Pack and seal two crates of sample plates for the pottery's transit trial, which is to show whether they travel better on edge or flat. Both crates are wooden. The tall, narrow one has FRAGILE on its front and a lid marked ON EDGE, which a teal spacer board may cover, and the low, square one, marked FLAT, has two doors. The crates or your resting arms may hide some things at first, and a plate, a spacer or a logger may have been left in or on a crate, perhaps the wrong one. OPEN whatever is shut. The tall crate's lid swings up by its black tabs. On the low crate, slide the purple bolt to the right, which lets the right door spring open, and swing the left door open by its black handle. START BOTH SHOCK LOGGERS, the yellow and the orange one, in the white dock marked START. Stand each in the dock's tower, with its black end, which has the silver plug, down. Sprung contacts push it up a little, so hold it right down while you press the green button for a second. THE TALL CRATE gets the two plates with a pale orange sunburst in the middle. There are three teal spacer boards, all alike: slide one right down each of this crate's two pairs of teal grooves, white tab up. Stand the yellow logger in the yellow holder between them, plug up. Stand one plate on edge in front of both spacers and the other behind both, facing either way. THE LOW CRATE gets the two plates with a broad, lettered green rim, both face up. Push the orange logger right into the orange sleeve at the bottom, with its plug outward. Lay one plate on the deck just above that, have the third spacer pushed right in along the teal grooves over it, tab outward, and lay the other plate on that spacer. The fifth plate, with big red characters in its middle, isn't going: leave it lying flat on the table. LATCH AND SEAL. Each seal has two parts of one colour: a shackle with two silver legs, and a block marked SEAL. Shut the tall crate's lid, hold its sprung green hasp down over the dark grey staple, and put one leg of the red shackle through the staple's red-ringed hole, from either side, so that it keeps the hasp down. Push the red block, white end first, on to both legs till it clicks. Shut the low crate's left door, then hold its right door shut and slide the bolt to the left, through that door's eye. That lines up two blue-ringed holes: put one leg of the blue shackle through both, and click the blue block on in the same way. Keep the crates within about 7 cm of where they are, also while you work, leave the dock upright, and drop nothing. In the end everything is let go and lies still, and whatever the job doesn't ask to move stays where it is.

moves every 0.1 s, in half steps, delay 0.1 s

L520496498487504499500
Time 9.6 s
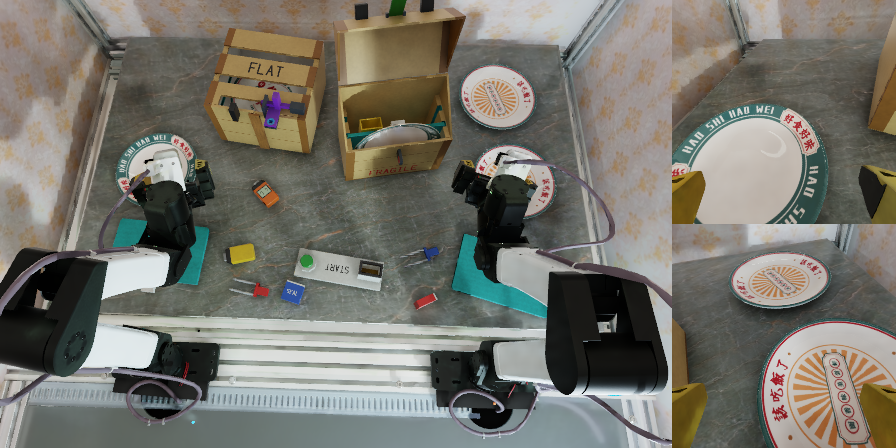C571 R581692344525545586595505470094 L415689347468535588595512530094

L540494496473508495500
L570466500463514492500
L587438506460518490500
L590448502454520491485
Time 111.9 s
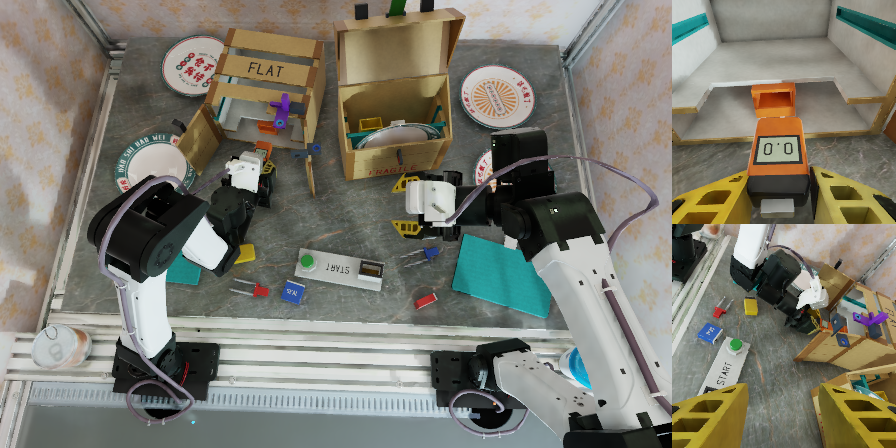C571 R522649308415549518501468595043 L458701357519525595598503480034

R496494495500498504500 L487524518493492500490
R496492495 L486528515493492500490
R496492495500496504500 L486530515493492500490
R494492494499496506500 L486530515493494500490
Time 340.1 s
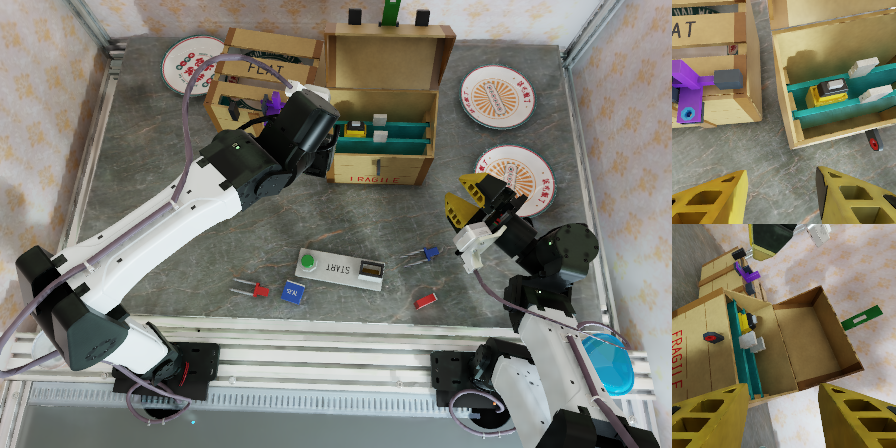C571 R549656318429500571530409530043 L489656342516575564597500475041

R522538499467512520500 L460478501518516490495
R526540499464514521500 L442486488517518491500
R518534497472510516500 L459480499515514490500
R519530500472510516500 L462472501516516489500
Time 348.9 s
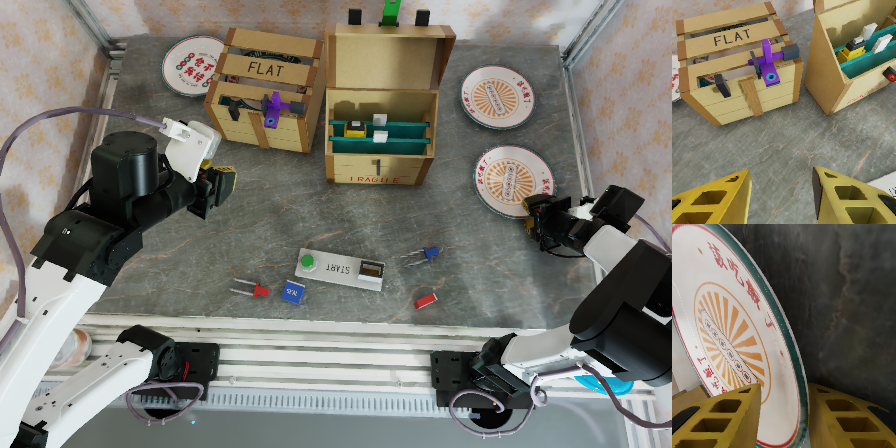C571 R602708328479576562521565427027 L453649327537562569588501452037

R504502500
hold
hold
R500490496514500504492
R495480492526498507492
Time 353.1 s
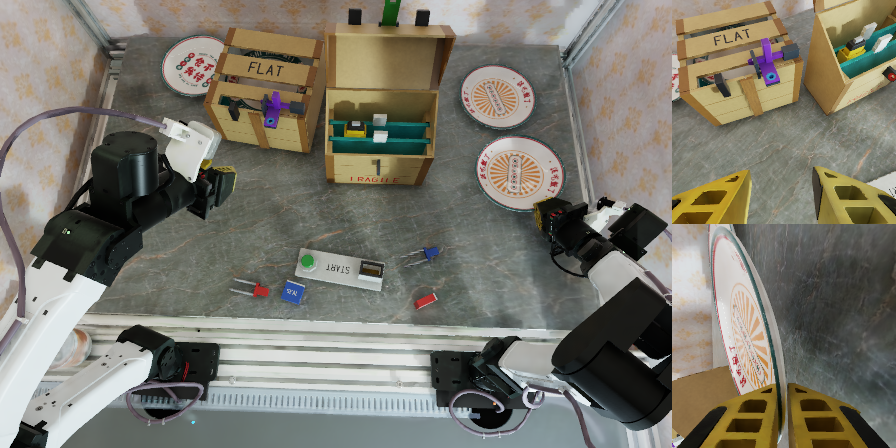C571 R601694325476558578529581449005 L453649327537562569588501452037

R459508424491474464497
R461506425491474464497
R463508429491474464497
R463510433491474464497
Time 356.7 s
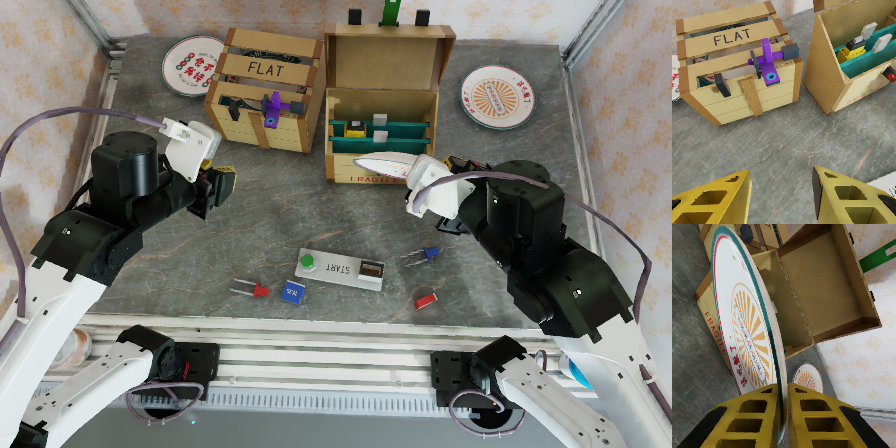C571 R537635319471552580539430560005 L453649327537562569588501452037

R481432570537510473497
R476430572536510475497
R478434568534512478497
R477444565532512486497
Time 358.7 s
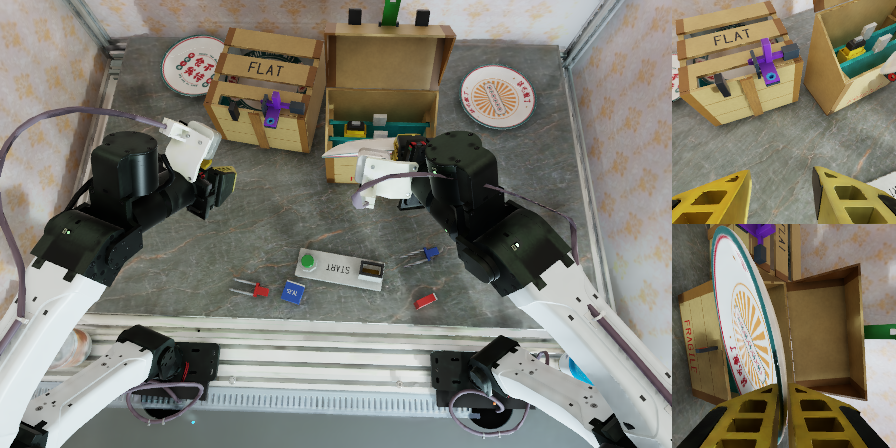C571 R523637328468551580512419557005 L453649327537562569588501452037

R525496524510520503497
R525496524510520503497
R523492523510520503496
R517486522511516504497
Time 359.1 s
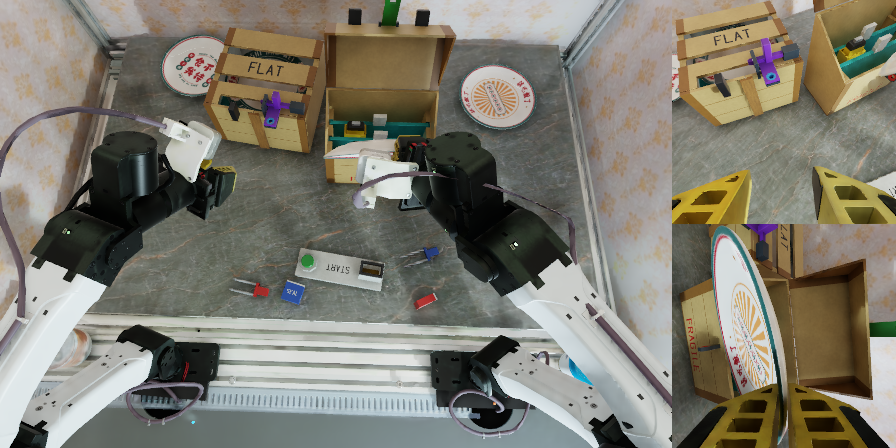C571 R524639328469552580513420558005 L453649327537562569588501452037

R514480520512514503496
R511482516511510502497
R508488510507508500497
R505496503
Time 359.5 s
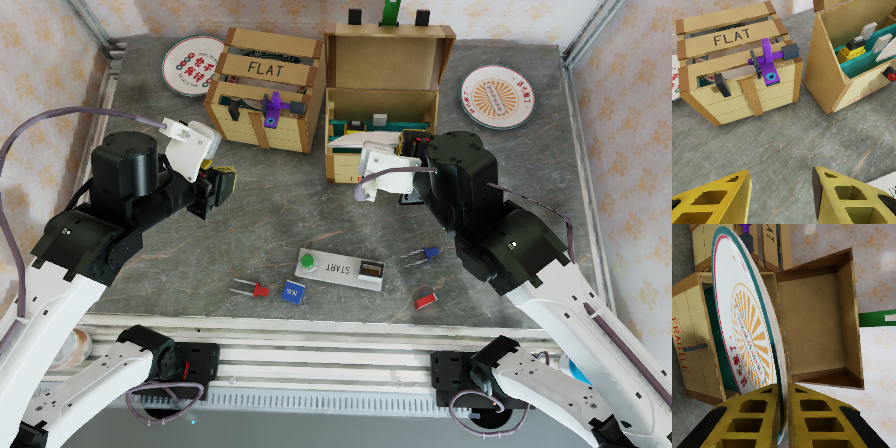C571 R525637330473548583518417553005 L453649327537562569588501452037

hold
R499504497
R498504496
R498502496
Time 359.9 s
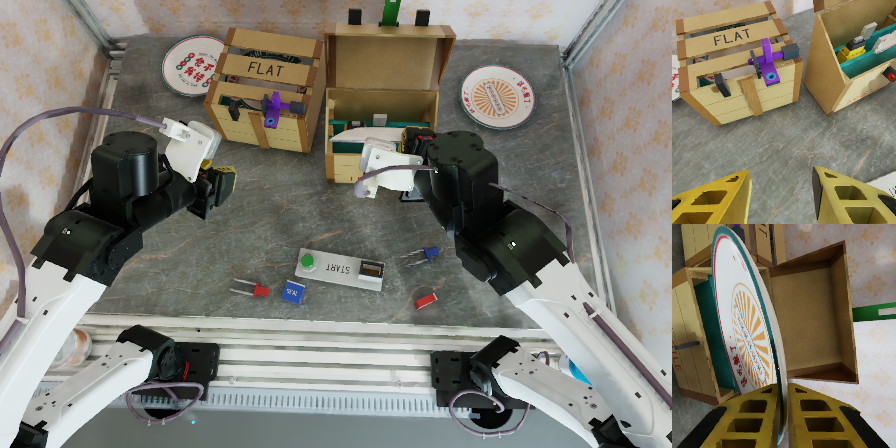C571 R526636331475547585519416552005 L453649327537562569588501452037

R498502496
R498502496
R498502496
R498502496
R498502496
hold
R501508503490498501497
R503516507482498503497
R500524512476498504497
R499526518475498503497
R493532524472496504497
R490536524467494504497
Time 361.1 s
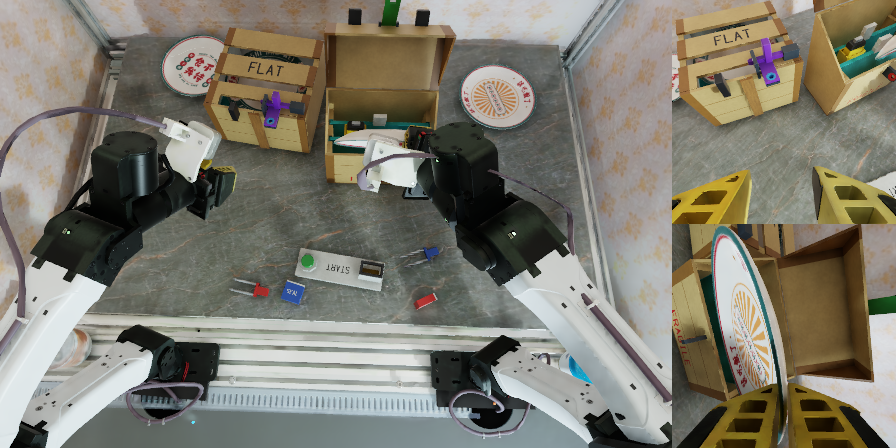C571 R528640333476553581520421558005 L453649327537562569588501452037

R492536525467494504497
R492534521469494505497
R492530516472494504496
R492522509479494504497
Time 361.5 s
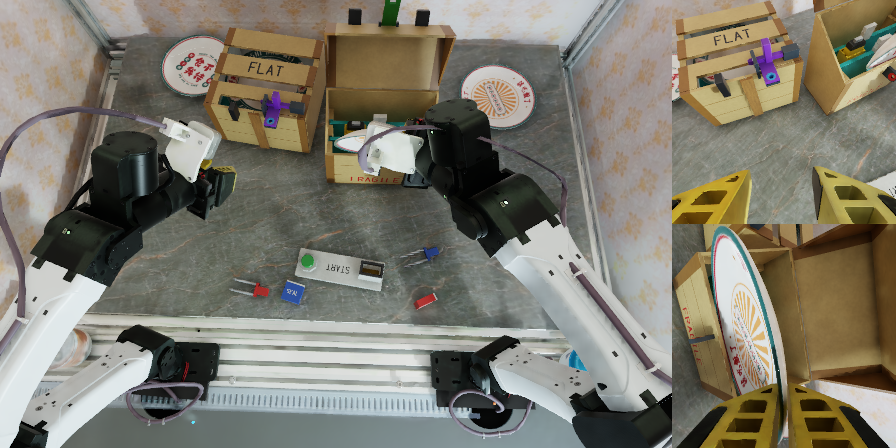C571 R528644337476562575520428566005 L453649327537562569588501452037

R491518507482494503497
R493516508486496501497
R493516512486496501497
R492516516487496502497
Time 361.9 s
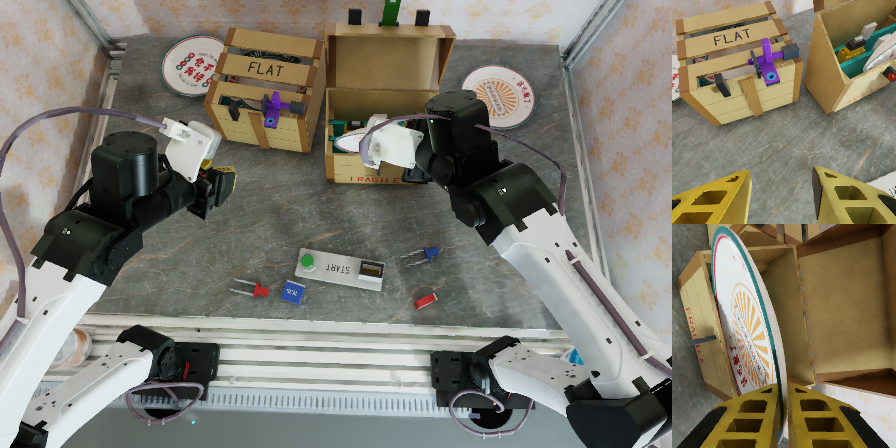C571 R528646339475564572520430569005 L453649327537562569588501452037

R496514519490496501497
R495510516490496501497
R493504512492494502497
R490502508493494503496
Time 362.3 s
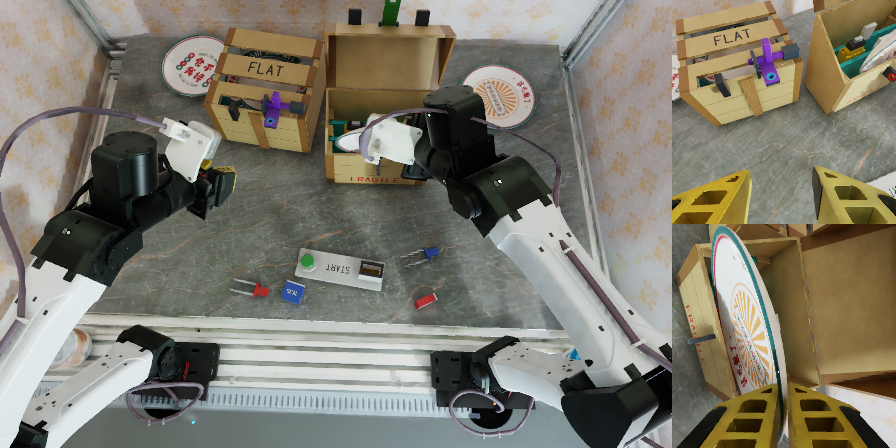C571 R528648341476566571521432570005 L453649327537562569588501452037

R492502505495494501497
R492502505495494501497
R492502505493494500497
R493502503493494500497
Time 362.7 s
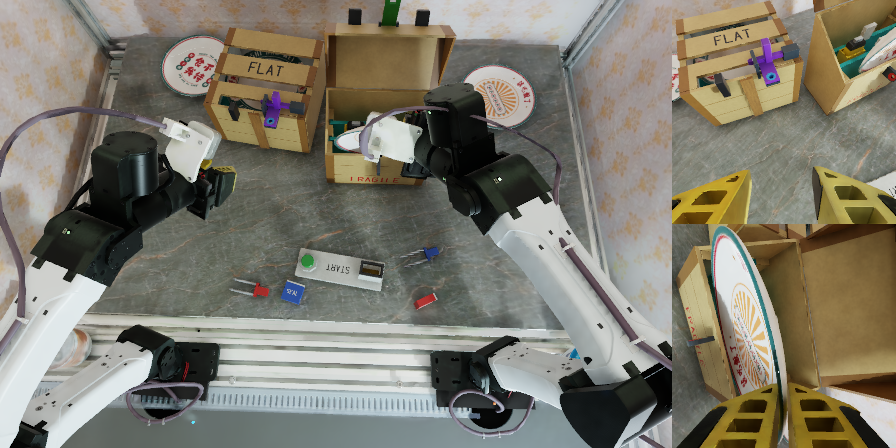C571 R528647341475566571521433571005 L453649327537562569588501452037

R496504500496496500497
R499506495
R500508496
R500506496
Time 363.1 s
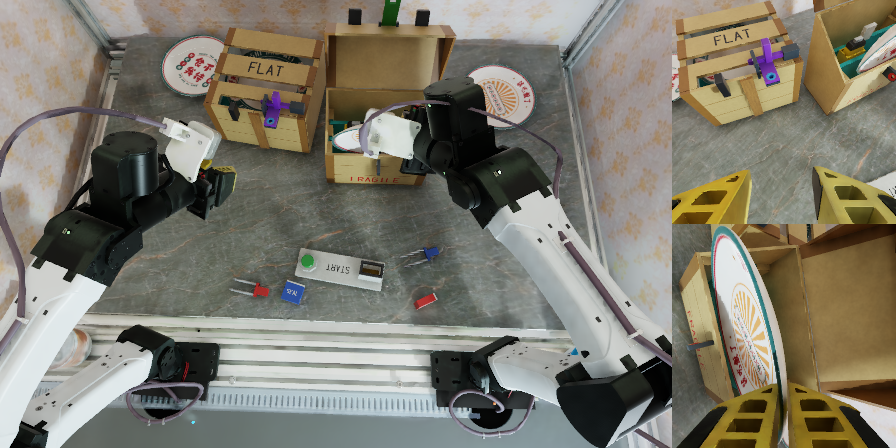C571 R527647342473567569520434572005 L453649327537562569588501452037

R501504498
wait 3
R500516504491500499497
R502530508483500497497
R501542517476502497497
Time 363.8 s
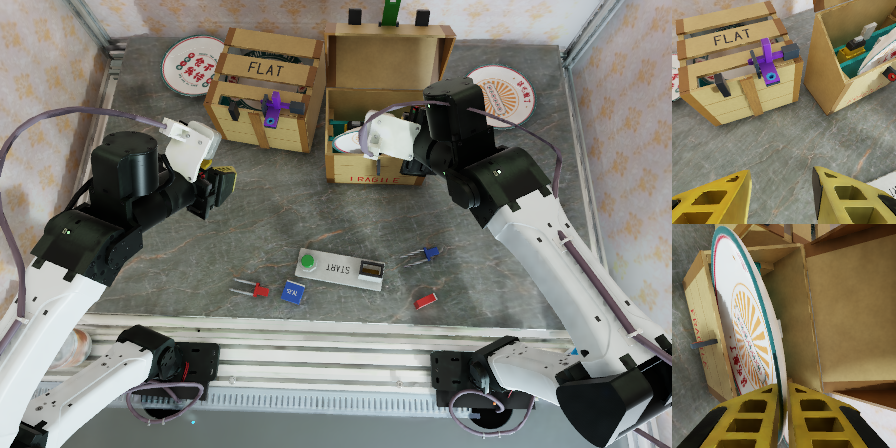C571 R527648342473569568519435574005 L453649327537562569588501452037

R503544518474502496497
R502542520476502497497
R502536520479502499497
R500540516487502502497
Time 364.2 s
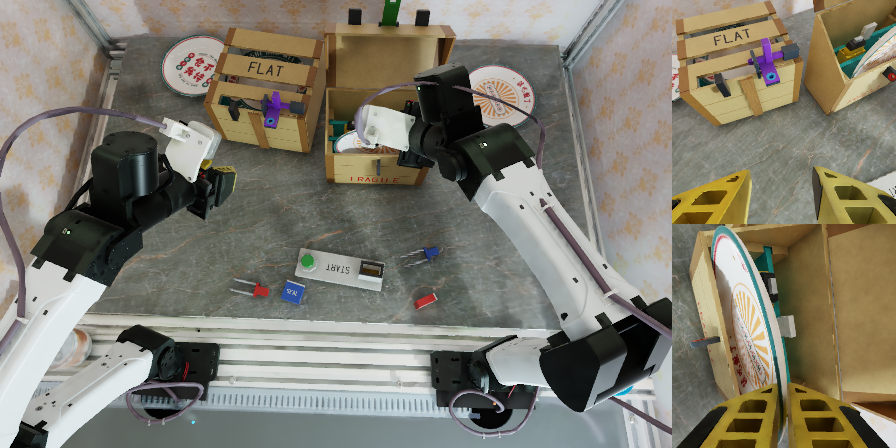C571 R528655347476577560518443580005 L453649327537562569588501452037

R497546510492502502497
R498544508
R497538505
R497542505
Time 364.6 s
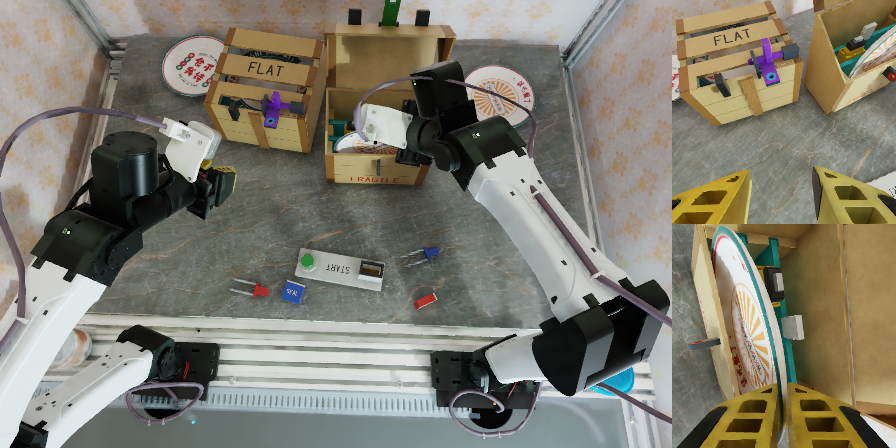C571 R527659348476579557518447582005 L453649327537562569588501452037

R499542506496502502497
R499542506
R500542504
R500538504
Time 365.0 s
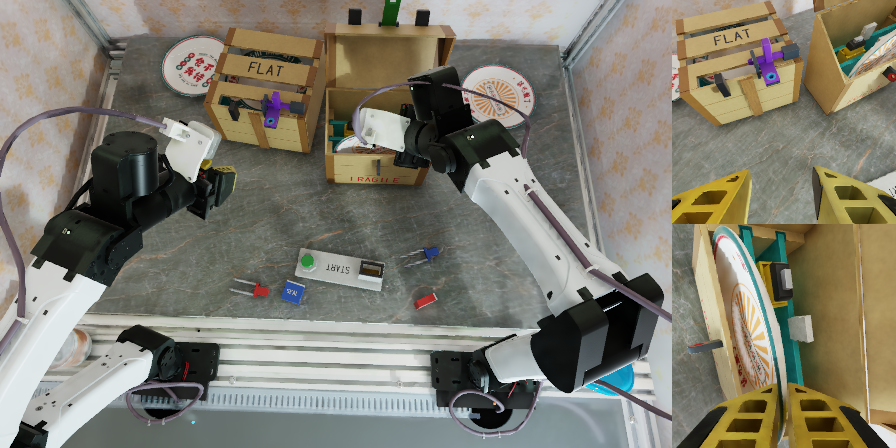C571 R527663348476580556518447583005 L453649327537562569588501452037

R501538503496502502497
R501536503495502501497
R502534501495502501497
R502532501
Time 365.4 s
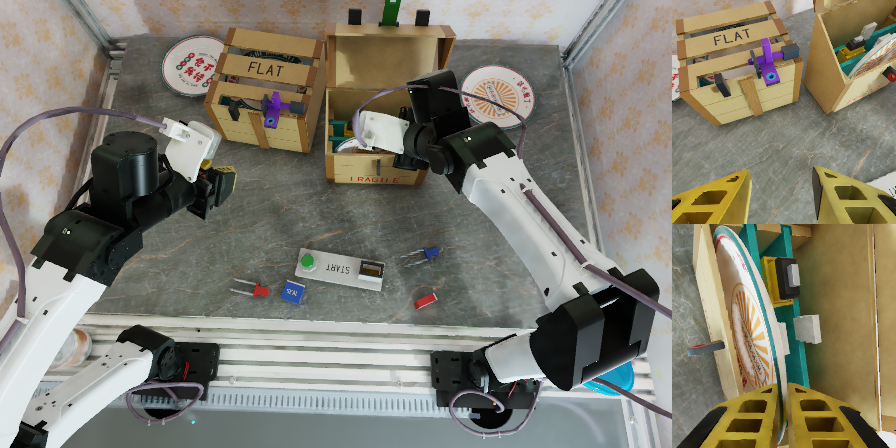C571 R527665349476580555518448584005 L453649327537562569588501452037

R501526498
R501524498
R501524498
R501524498
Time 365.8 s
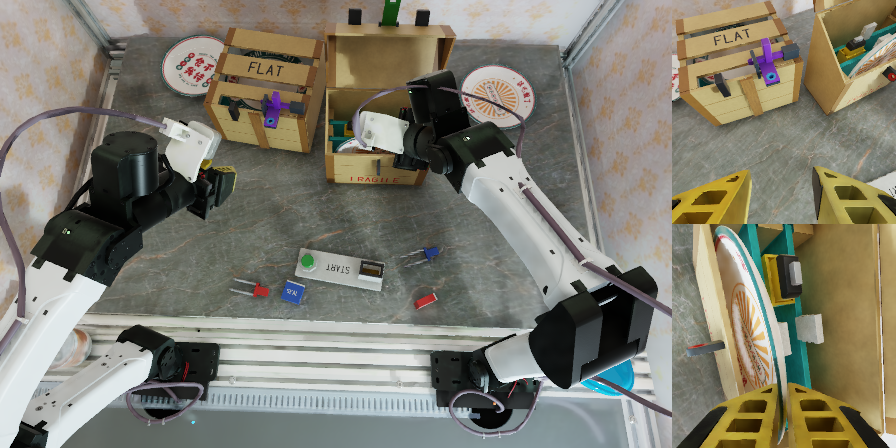C571 R527666349476580555518449584005 L453649327537562569588501452037

R501520498
R500514500
R500506500
hold
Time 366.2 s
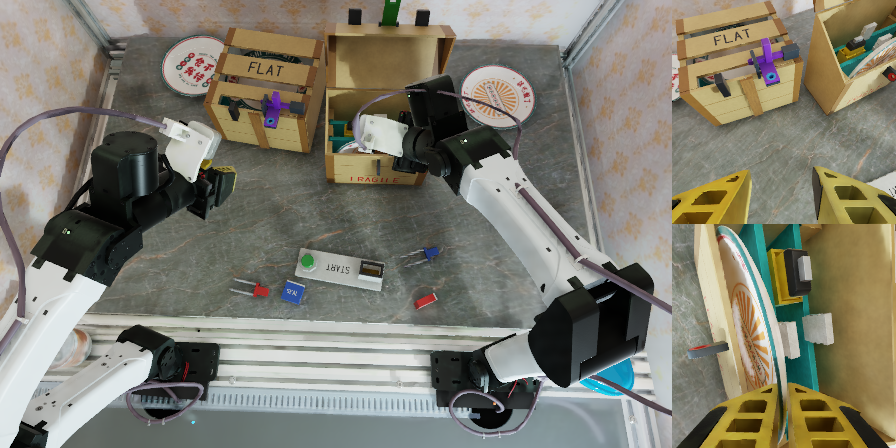C571 R528669349476581554519449584005 L453649327537562569588501452037

hold
hold
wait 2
R501502498498500499514
R501502498498500499506
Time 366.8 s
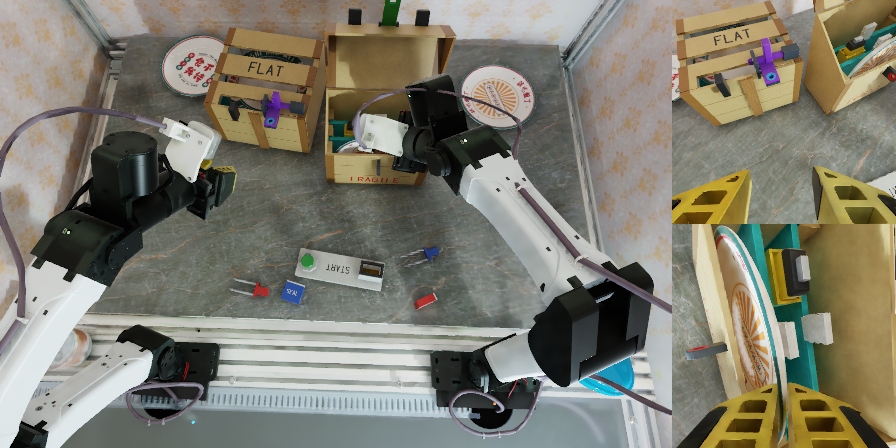C571 R527669349476581554520449584005 L453649327537562569588501452037

hold
R502508492
R503510490494500499500
R503510490494500499500
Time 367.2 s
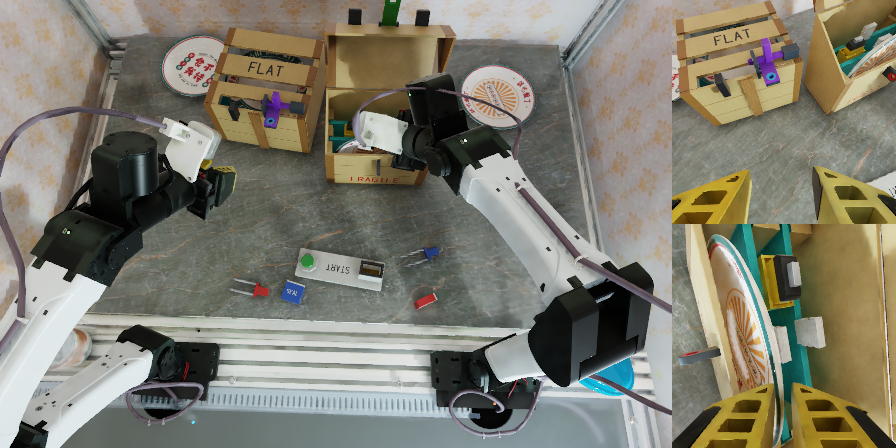C571 R527668350475579556520448583010 L453649327537562569588501452037

R503510490495500497500
R514470469
R524430449499500497500
R533414445500508504500
R538400453502518515500
R543434467497530521500
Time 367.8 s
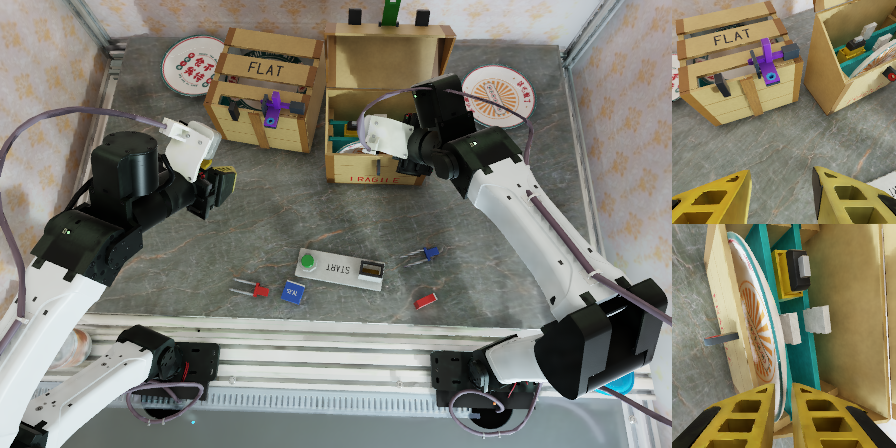C571 R529663345476580554522450584010 L453649327537562569588501452037

R546476474487536525500
R545504480482540526500
R544510482481542531500
R542506488485542533500
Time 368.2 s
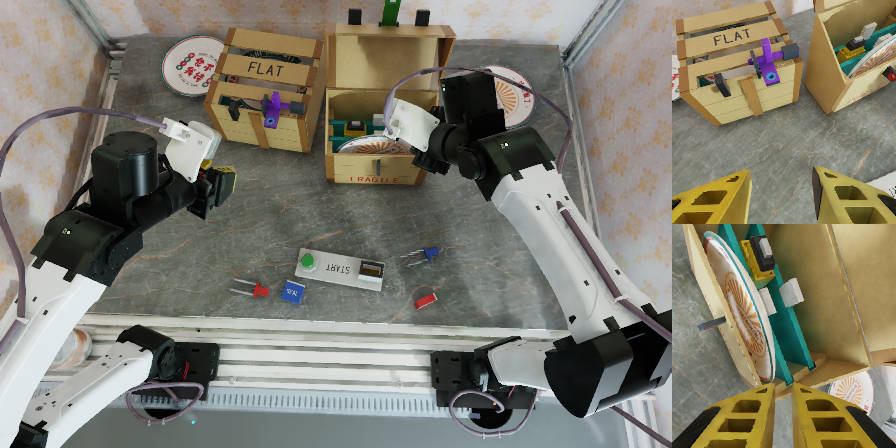C571 R537659344476580556542457580010 L453649327537562569588501452037

R538498495491542534500
R535494500494542534500
R533494503494542534500
R532506510492542533500
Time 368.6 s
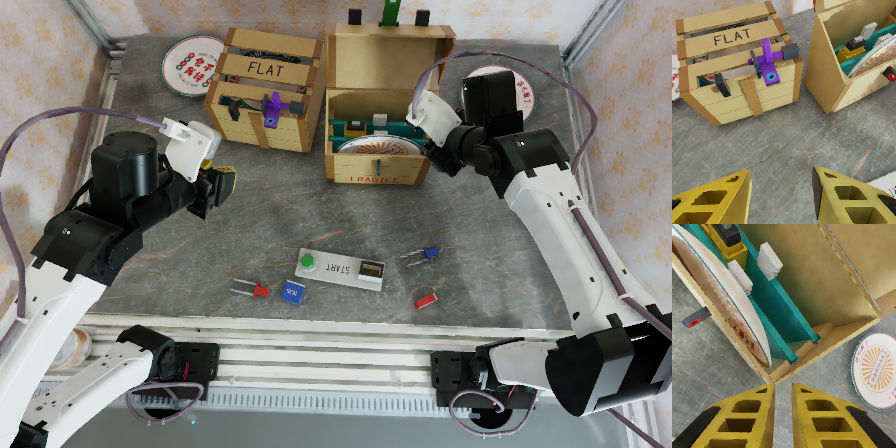C571 R544662344477581554565471570010 L453649327537562569588501452037

R533518515490542532500
R532522517490542532505
R531524519489542533505
R530524520489542533505
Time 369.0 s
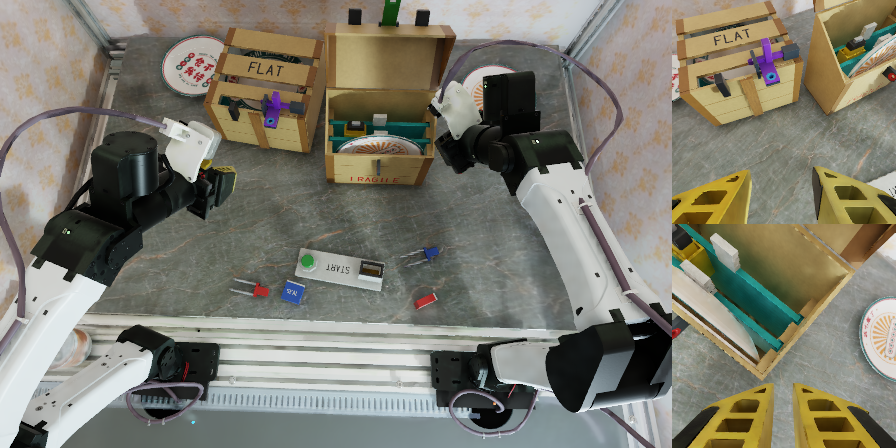C571 R550663346478581555582486555012 L453649327537562569588501452037

R530524520490542532500
R530524520490542532500
R531524523492542533500
R532526524492544533505
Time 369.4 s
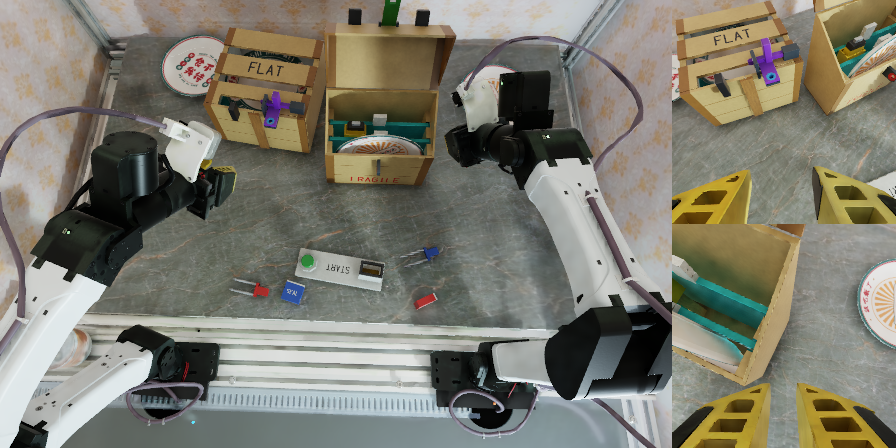C571 R556666348478581555593502535016 L453649327537562569588501452037

R531528526492544533505
R532530528492542533505
R534530530492542533500
R535522535497542533500
